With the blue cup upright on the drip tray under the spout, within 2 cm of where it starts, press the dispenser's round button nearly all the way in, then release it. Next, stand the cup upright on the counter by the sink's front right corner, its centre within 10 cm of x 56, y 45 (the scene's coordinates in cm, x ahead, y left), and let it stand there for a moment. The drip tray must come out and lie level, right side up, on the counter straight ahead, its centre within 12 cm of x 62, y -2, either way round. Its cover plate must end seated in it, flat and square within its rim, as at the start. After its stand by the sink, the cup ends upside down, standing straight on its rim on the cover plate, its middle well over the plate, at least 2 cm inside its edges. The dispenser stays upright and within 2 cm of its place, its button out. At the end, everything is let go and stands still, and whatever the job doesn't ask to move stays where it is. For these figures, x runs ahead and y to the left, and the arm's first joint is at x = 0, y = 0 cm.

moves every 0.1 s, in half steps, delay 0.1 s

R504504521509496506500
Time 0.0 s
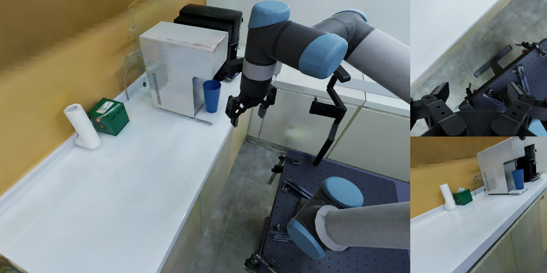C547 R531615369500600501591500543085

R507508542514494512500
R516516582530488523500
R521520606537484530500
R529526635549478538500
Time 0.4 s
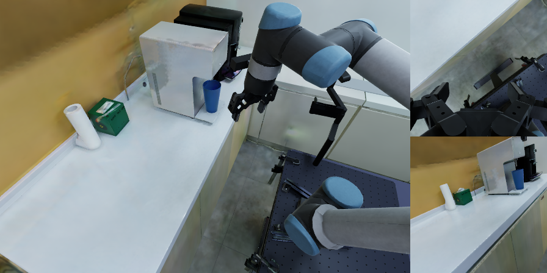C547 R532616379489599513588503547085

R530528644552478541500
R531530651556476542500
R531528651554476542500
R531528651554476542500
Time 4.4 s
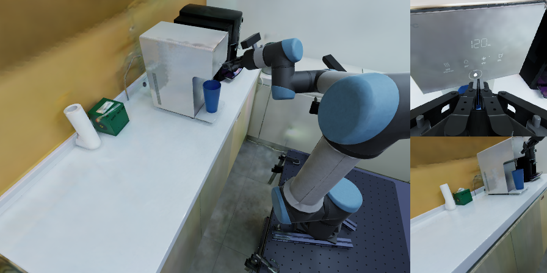C547 R519620461432549555562500578001

R497498501
R497496501
R497496503
R497498503
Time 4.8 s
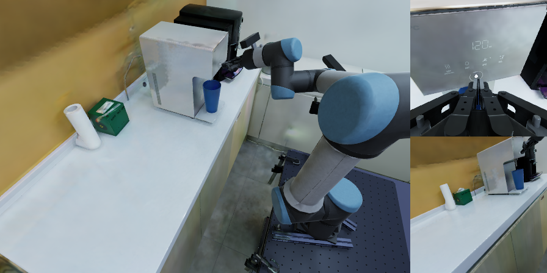C547 R519619461432549555562500578001

R497500503
R496500500
R496498500
R497498501
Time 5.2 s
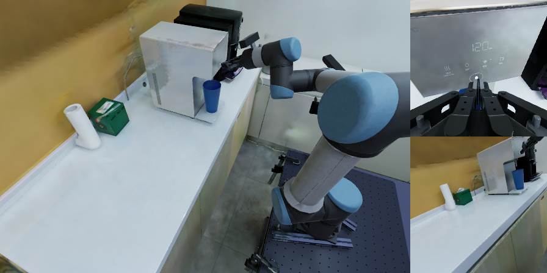C547 R518619461432549554562500578001

R497498503
hold
R497500501
R497500501
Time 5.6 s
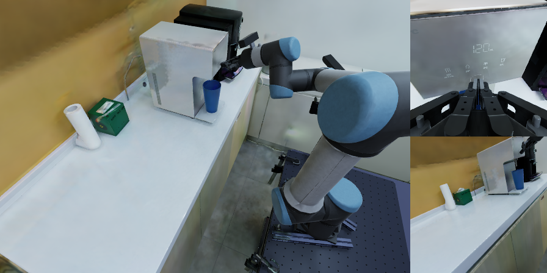C547 R518619462432549554562500578001

R500500500
hold
R500500500
hold
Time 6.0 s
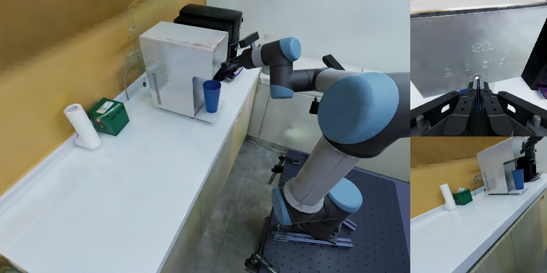C547 R518619462432549555563500578001

hold
hold
hold
R515500491
R529504482
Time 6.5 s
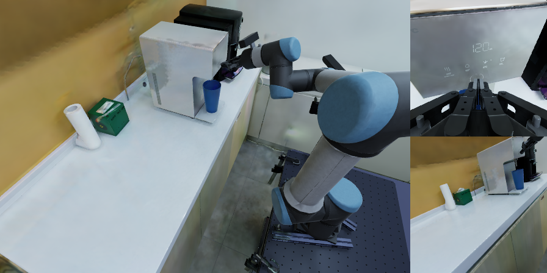C547 R518619462432549555562500578001

R545532469500500500517
R547560463500500500517
R524602473500500500540
R495624487500500500540
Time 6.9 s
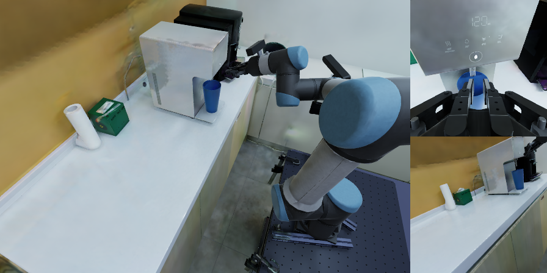C547 R525626456432549555562500578017

R477642497504500506540
R477642497508500512540
R484626498515498521540
R487610499517496526528
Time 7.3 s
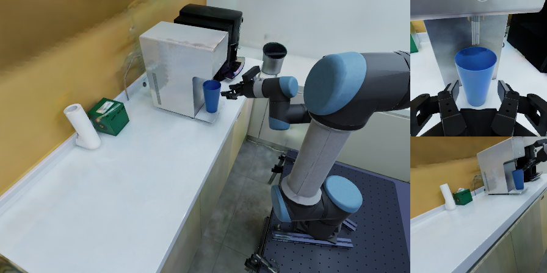C547 R522650456429543556562500578063

R494578500516496524515
R497558501512496518500
R500526500507498509500
R502512501
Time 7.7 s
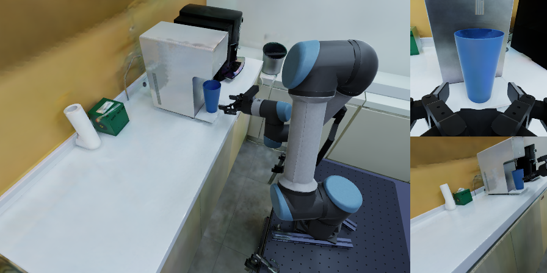C547 R520664456423527558560500580085

hold
hold
R487508512
R470514525
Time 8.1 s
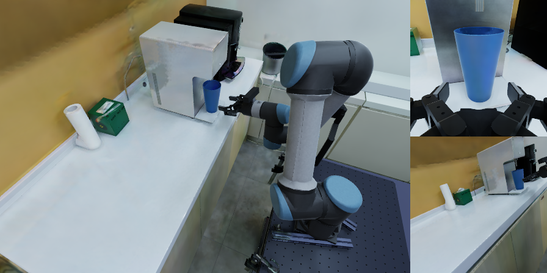C547 R520665456423526558560500580085

R450520538
R441522543
R440518542
R445514540
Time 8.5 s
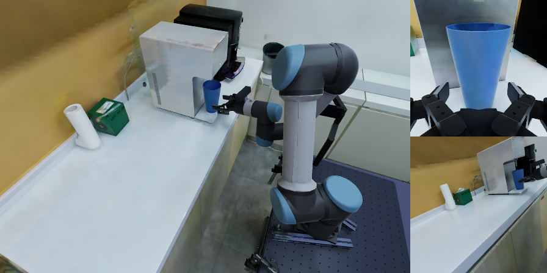C547 R513667462423526558560500580085

R457508532
R463508528
R479504515500500500460
R489504506500500500460
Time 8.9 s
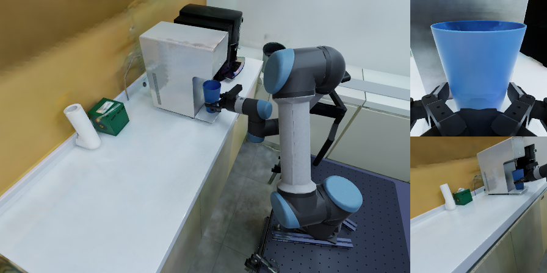C547 R504669469423526558560500580084

R498502499500500500460
R500502500498500499460
R500502500498500499460
R500502500500500500460
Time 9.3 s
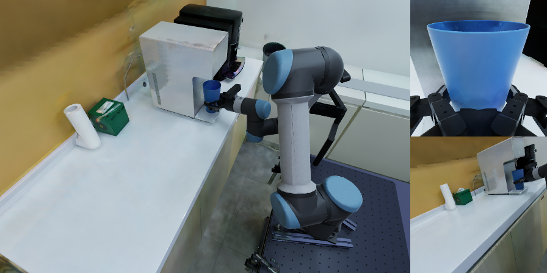C547 R503670469423526558560500580071

hold
hold
R504488491
R508474481
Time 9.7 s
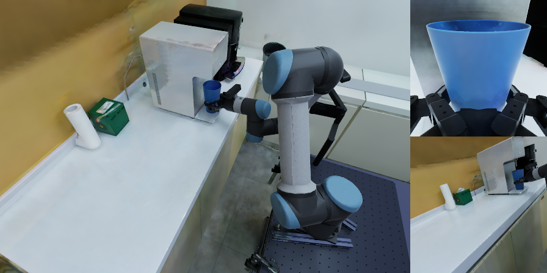C547 R503669469423526558560500580071

R521474444
R531484413
R519492380500496500490
R498492372500492500490
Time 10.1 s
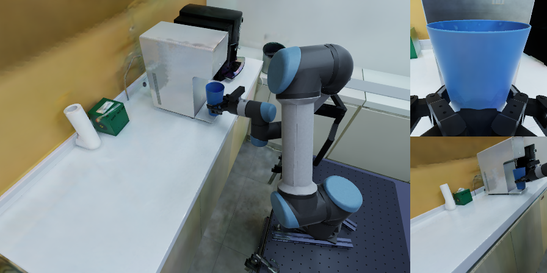C547 R507666458422526557560500580071

R468494362500488500490
R452494359502486501490
R440494357502482501490
R440494357502482501490
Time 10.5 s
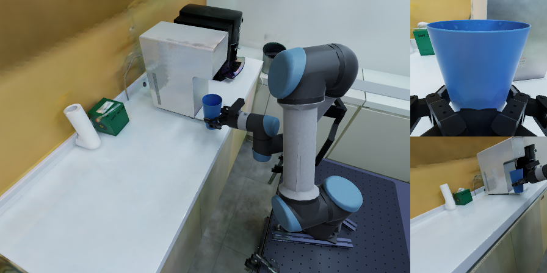C547 R501666433418526551553501585071

R440494357502482501490
R440494357502484501490
R439496358502482501490
R440496357500482500490
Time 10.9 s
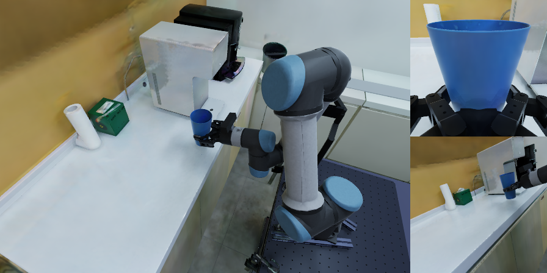C547 R491666410414526543545500589071

R440496357500482500490
R440496357500484500490
R440496357502484501490
R440496357502484501490
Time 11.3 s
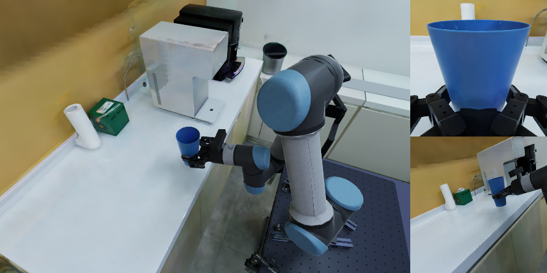C547 R479666380409527532533501594071

R440496357502482501490
R439496358499482502490
R439496358499482502490
R439498358500484500490
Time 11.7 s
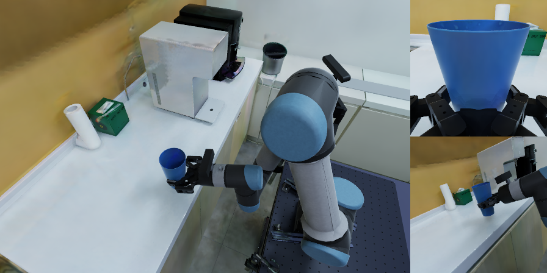C547 R468665354406526522523500597071

R439498358500484500490
R439498358500484500490
R441498359499482502490
R441500359500482500490
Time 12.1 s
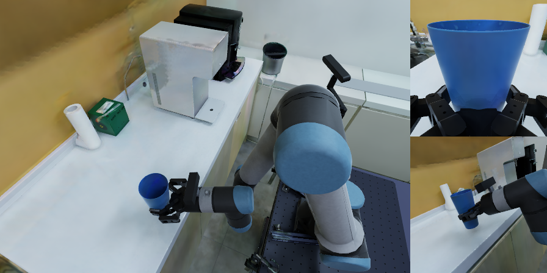C547 R456665328404526512512500599071

R444506367500486500490
R447512375500490500490
R455520393500494500490
R459524405
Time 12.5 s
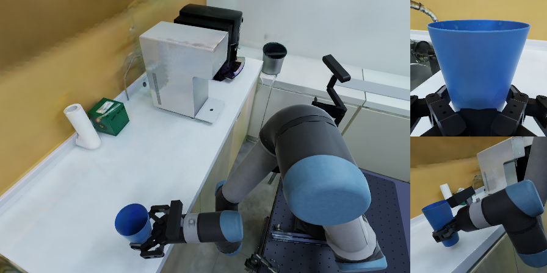C547 R446666304404526504504500600071

R470522431
R478518448
R490510477
R496504490
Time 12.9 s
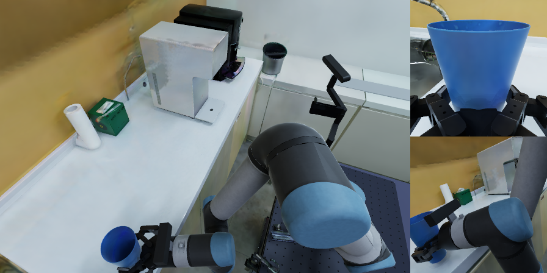C547 R441670292404527503503500600071

hold
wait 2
R500512500
R500526500
R498528499
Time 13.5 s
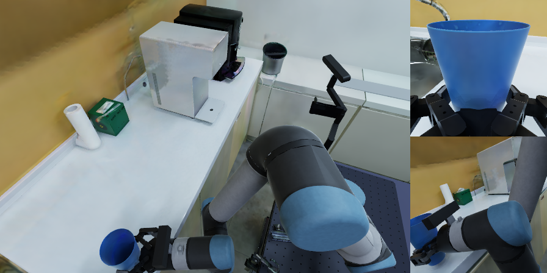C547 R441672291404526503503500600071

R498520499
R500508500
hold
R500500500499498502515
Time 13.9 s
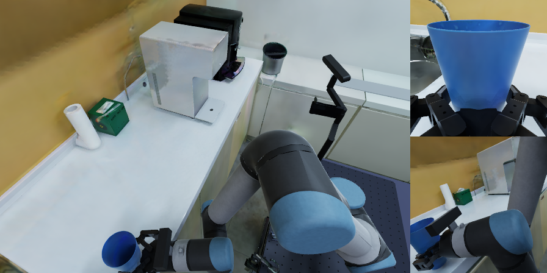C547 R441675291404526503503500600071

R500500500500498500515
R500500500500500500515
R500500500500500500509
hold
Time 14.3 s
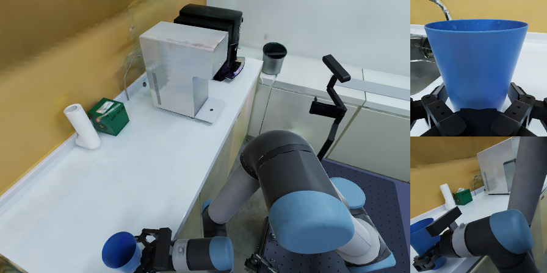C547 R441675291404526502502500600085

hold
hold
hold
R520498499
R541496500
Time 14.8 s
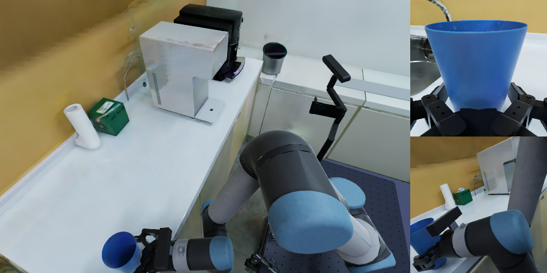C547 R441675291403526502502501600085

R576484499
R598472497
R615458510503502499500
R618454524506502496500
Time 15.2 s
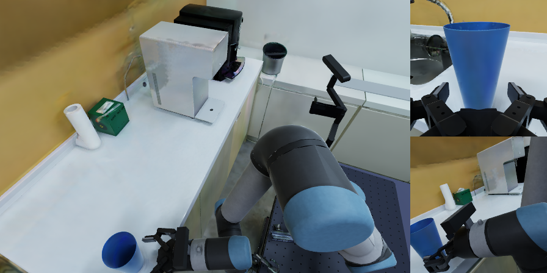C547 R455672291404527502502500600085

R595460575518504488494
R570468615525506482494
R548476647531508478489
R546478646529508477495
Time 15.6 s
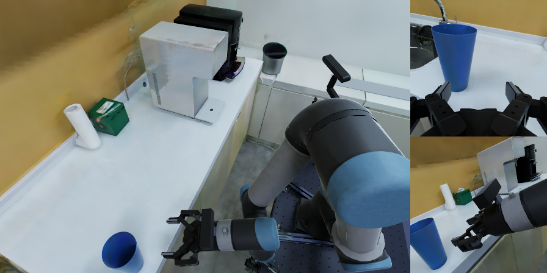C547 R471666306406534508505489599079

R543480647530506475490
R543480647530506475495
R545482648530502475489
R546486646530500475495
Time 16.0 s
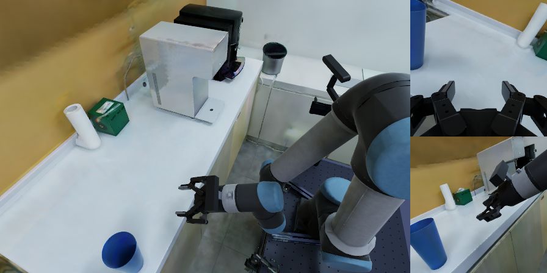C547 R479663333413546520505469595068

R548490647528494475490
R546492646528492475495
R548496647525486476489
R549498645523484475494
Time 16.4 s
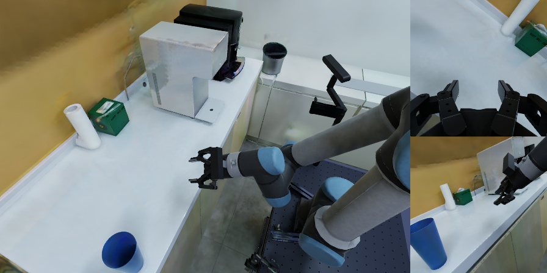C547 R488662360421556526495453588058

R548500647521478474489
R548500647521476474494
R548502647520472473489
R548504647520470472494
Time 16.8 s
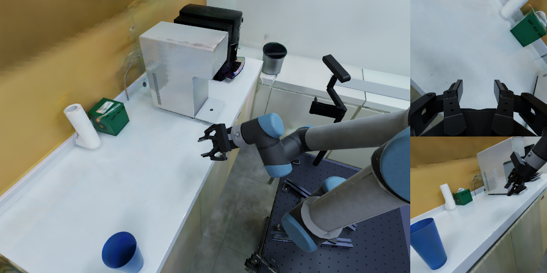C547 R497663387428565523475444579046

R548504647518470471489
R548506647518470471494
R551508646518470473489
R551508646518468473494
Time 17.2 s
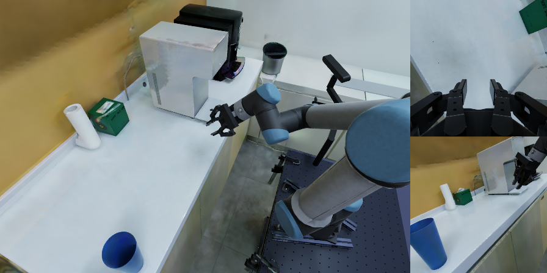C547 R506664413437576518450443565035

R550508648518468473489
R550508648518468471495
R545512648516472472491
R543512649514474476500
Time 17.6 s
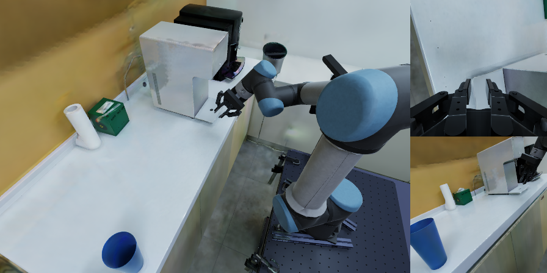C547 R515666440448584516429448547024

R536514651512480481493
R529516650510484487500
R519518638506492491500
R513518622502496494500
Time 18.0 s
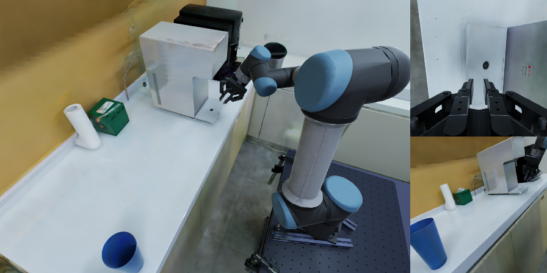C547 R521669467456589516418453534017

R508514587
R505510562
R501504529
R501500513
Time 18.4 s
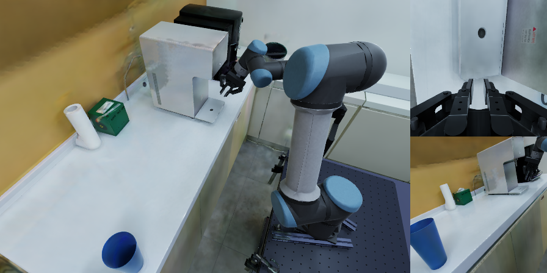C547 R523671482458589516417455532017

hold
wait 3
R497508518
R492518536
R487534553
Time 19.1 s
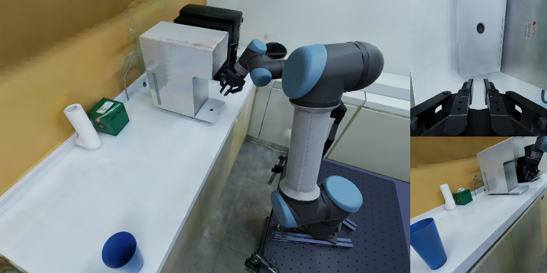C547 R522672485458589516417455532017

R485542559
R481550542
R480554522
R478544495
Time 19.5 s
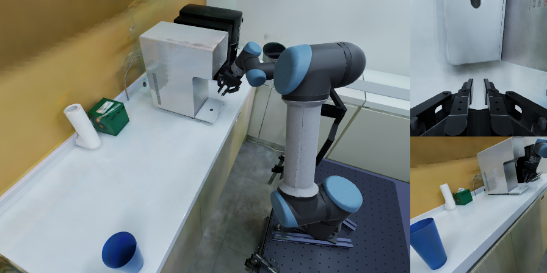C547 R520680494458589516417455532017

R479536483
R481520468
R482512465
R480504449
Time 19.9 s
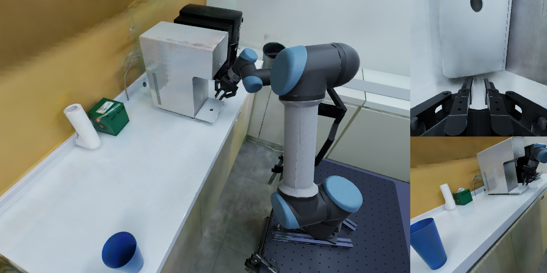C547 R516685491458589516417455532017

R476500436
R472500420500504500500
R471498413500506500500
R471498408500508500500
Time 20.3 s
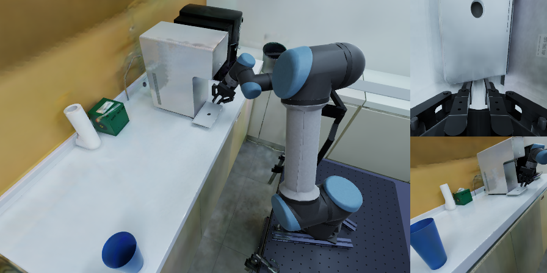C547 R512685479458589516417455534017

R471498408500510500500
R470498410500512500500
R468498409500512500500
R467498411500510500500
